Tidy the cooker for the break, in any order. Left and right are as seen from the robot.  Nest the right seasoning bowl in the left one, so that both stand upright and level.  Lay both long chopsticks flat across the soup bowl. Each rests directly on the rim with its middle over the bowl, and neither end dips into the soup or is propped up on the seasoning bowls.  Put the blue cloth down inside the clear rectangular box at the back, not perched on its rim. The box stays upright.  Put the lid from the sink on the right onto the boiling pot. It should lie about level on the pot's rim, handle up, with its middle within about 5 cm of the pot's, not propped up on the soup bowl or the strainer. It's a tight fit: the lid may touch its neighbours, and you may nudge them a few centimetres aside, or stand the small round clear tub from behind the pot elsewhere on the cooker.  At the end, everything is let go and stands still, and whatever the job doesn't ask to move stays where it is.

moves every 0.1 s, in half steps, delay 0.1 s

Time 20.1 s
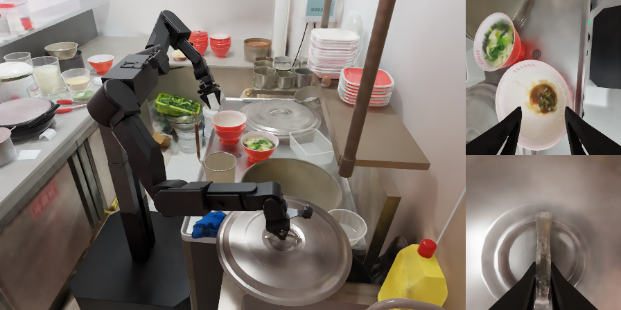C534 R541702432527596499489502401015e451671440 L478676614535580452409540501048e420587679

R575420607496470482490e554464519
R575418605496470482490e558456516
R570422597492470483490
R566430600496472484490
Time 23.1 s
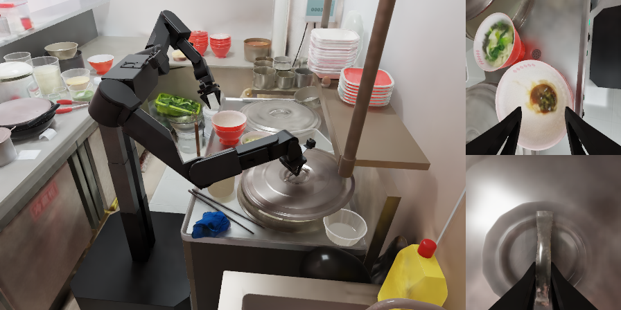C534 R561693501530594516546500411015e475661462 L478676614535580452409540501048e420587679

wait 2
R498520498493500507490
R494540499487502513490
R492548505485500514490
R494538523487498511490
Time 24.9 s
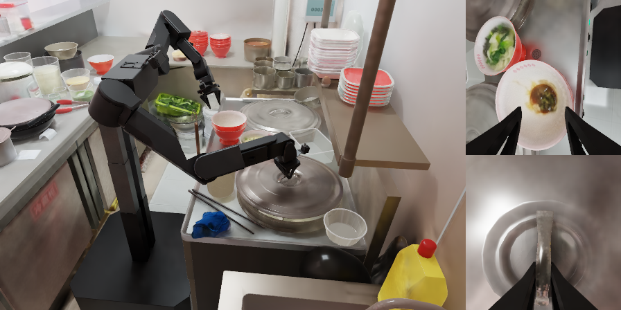C534 R557705511520598510545500411015e478660468 L478676614535580452409540501048e420587679

R500514516504498504490e509490505
R497508514e507490505
R497504512496496500531
R495506511496496500531
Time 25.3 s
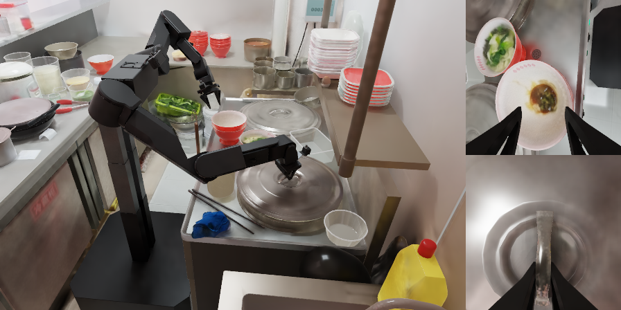C534 R558707512519597514545504411017e479658468 L478676614535580452409540501048e420587679

R495508509496496502526
R487522507496498504506
R486526505
R489520507
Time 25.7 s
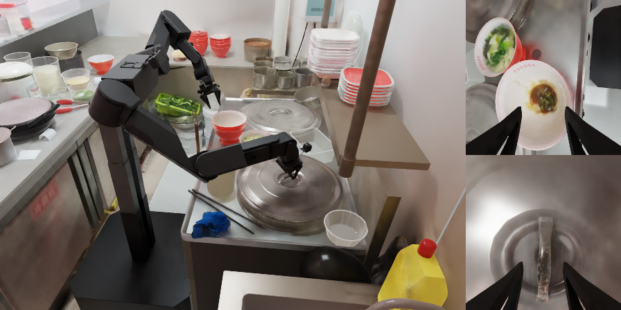C534 R559704513521597514546503411044e479658468 L478676614535580452409540501048e420587679

R488520505
R492514501
R498508496
R500502496
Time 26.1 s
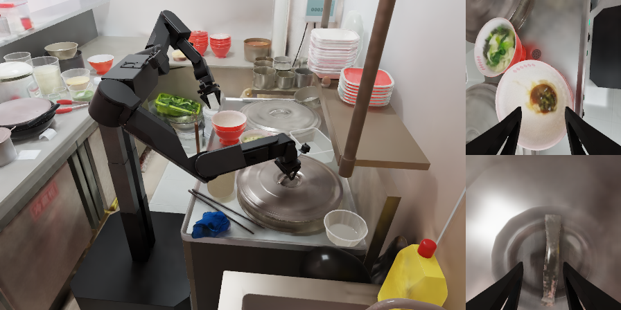C534 R557706514519597514546503411044e479658468 L478676614535580452409540501048e420587679

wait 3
R500474498
R500448498
R492430485504492496505
R485422467505486491505
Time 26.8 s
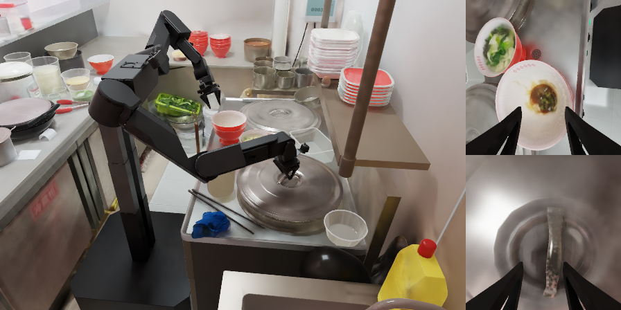C534 R555704514516598512547503412045e478658466 L478676614535580452409540501048e420587679

R459438418507478489513e460480385
R433460392509468489511e435480356
R420478365499464488517
R410484384505464493512
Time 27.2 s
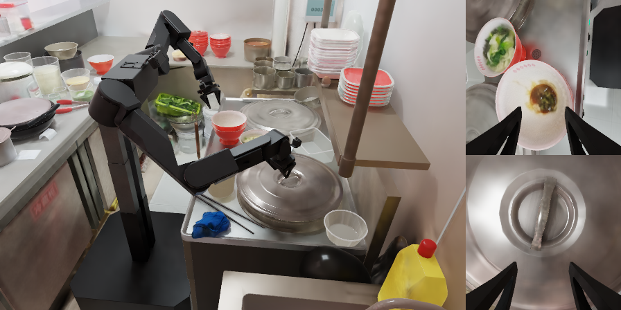C534 R546694499518596520563505423060e470655448 L478676614535580452409540501048e420587679

R410484401507464493516
R413476398507466489511e414444390
R411478396507468489517e413428394
R401490393499464492512
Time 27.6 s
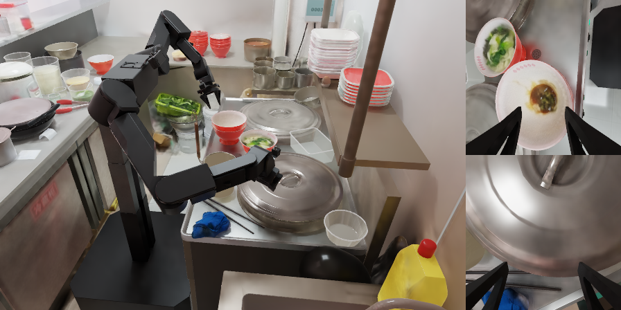C534 R527693480515594531582506443081e453651427 L478676614535580452409540501048e420587679

R396496426505464493510
R384508443506464495505
R373518457506464495506
R377514460503464494500
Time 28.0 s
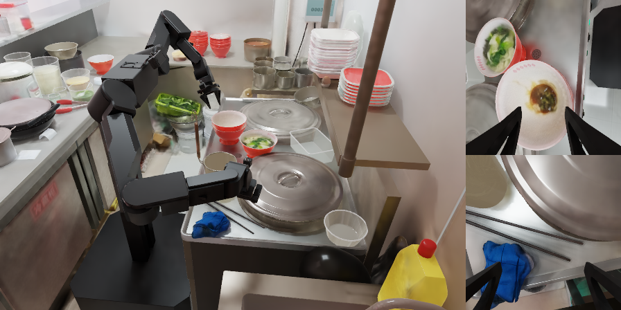C534 R505695467509592538595504469093e436642413 L478676614535580452409540501048e420587679

R395510474505468493505
R412508483503474494500
R438500488504484496500
R457494490502488496500
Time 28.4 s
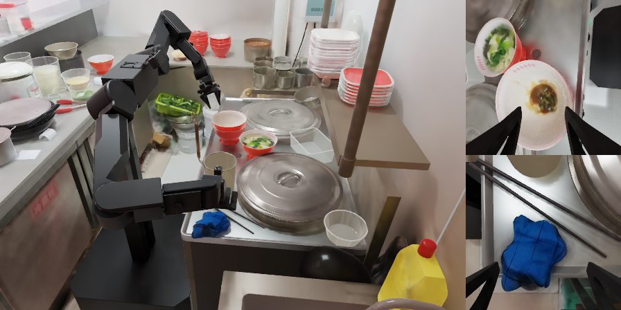C534 R485700462503591542599502490098e422640408 L478676614535580452409540501048e420587679

R483490492500494496500
R496488496
R502486496
R502486496
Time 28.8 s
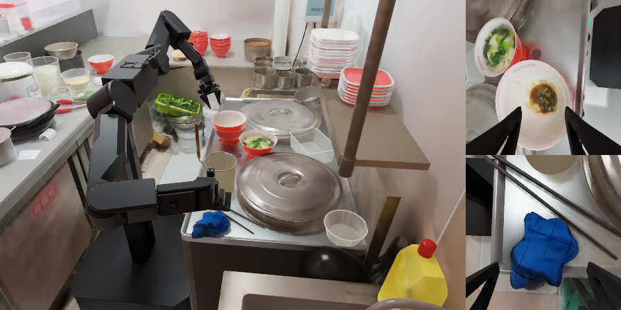C534 R481700461501591542600501494098e419640407 L478676614535580452409540501048e420587679

R502488496
R502488496
R502490496
R502492498
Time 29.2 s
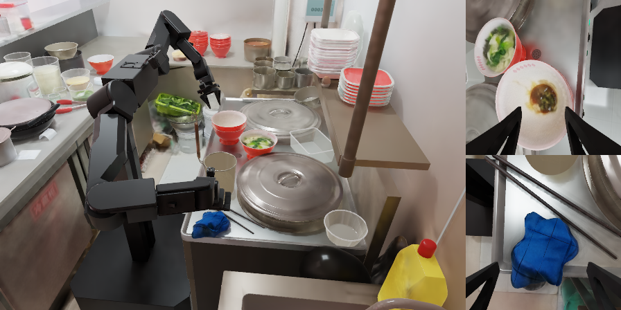C534 R481700461502590543600501494098e419640407 L478676614535580452409540501048e420587679

R500496500
hold
hold
hold
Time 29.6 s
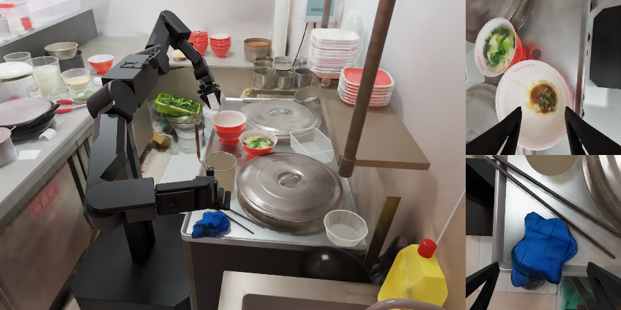C534 R481699461502590543600501494098e418639406 L478676614535580452409540501048e420587679

hold
R495524492500520498500
R490548485500540498500
R470578479499542506500
R470586483498540504500
R483576494500524502500
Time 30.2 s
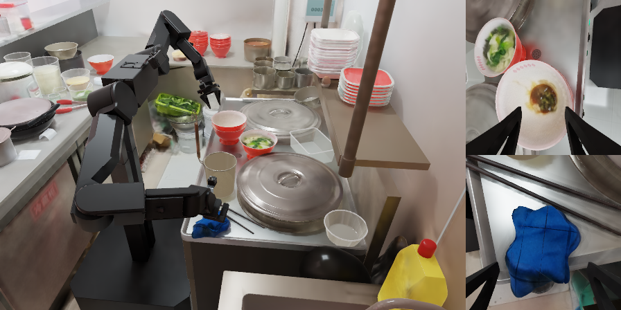C534 R480709458515590540594499466098e411641406 L478676614535580452409540501048e420587679

R482568500500506504500
R500552502
R501550506
R495536507
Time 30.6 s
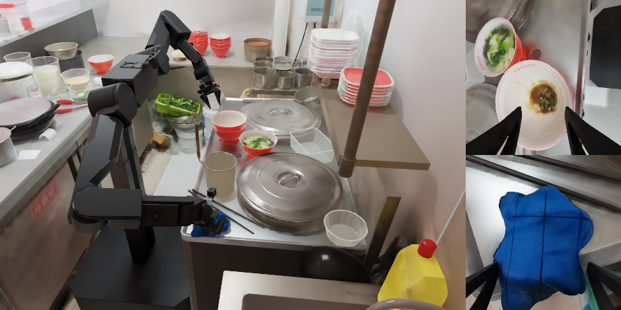C534 R479718456518590539592498460098e409644407 L478676614535580452409540501048e420587679

R494524505
R494516505500500504460
R494516505500500504460
R497516506502500502460
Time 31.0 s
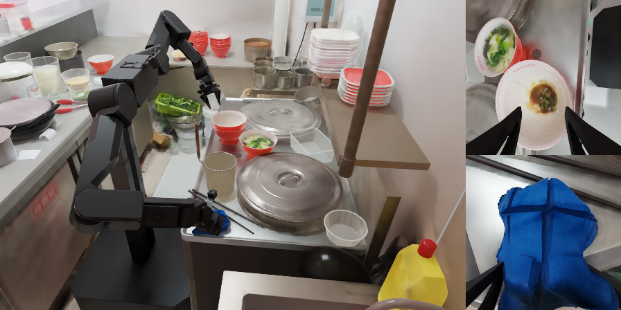C534 R479720457518590539592498460075e409646407 L478676614535580452409540501048e420587679

R498514504502502502460
R496512502500500502460
R494510503500500502460
R494508503500500502460
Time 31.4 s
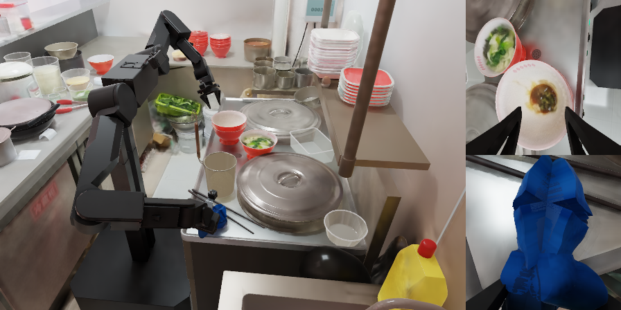C534 R479720457519590540592499460046e409646407 L478676614535580452409540501048e420587679

R494508503500500502460
R494508501
R494506501
R496506500
R496504500
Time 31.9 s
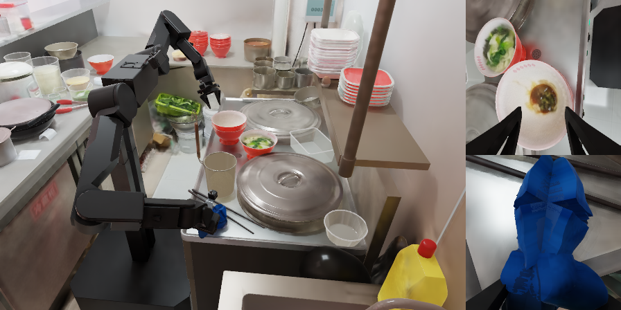C534 R479721457519590540591499460046e409647408 L478676614535580452409540501048e420587679

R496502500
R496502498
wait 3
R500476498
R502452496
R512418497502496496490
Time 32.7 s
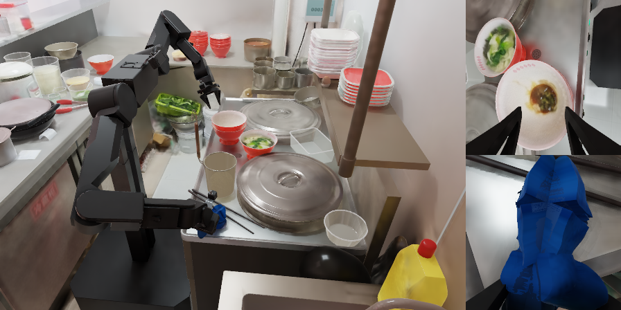C534 R478721457516590540591501459046e409646407 L478676614535580452409540501048e420587679

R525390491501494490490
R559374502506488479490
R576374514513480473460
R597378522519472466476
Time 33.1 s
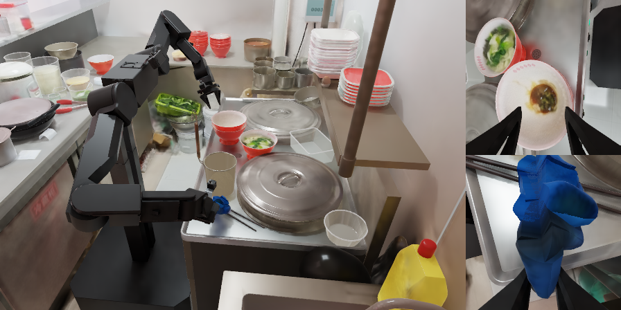C534 R480706457514589543594501466014e410640406 L478676614535580452409540501048e420587679

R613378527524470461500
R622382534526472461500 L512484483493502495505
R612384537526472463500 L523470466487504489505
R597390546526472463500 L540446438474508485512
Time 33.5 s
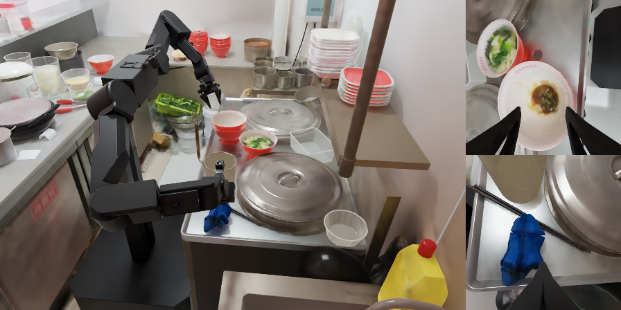C534 R495688464517578560599486490000e422644409 L480675614537579451409543501051e420588679

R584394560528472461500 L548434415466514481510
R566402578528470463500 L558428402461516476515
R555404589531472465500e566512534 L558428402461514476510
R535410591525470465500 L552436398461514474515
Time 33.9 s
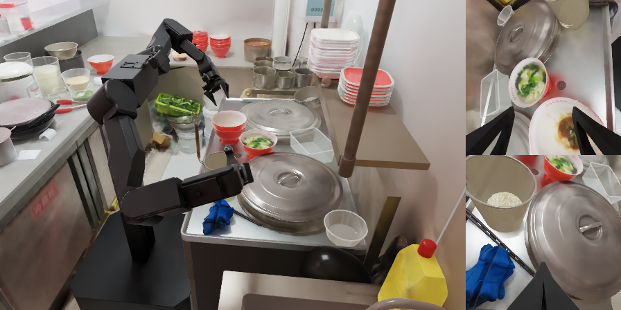C534 R508676477516562577594467506000e436655418 L489661598541561432416555498067e422599681

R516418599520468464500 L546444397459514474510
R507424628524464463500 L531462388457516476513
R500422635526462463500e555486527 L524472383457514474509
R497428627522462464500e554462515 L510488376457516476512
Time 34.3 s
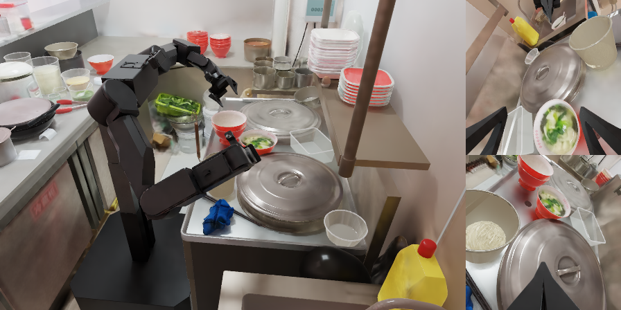C534 R512666498510545589584448517000e446659426 L497651578543532415428568489084e433622680

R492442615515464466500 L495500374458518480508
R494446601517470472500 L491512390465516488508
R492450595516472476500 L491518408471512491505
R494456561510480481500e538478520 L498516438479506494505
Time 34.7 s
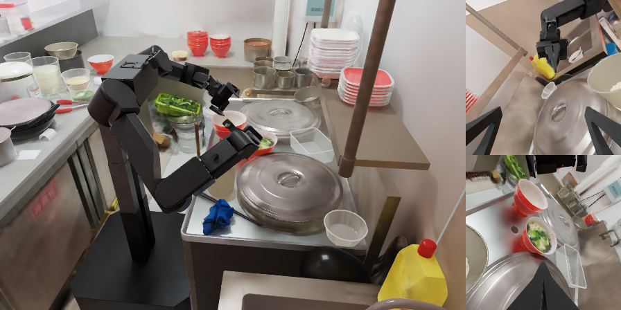C534 R512659519498533594568432525000e455656431 L497648556536501407440577477095e445649671

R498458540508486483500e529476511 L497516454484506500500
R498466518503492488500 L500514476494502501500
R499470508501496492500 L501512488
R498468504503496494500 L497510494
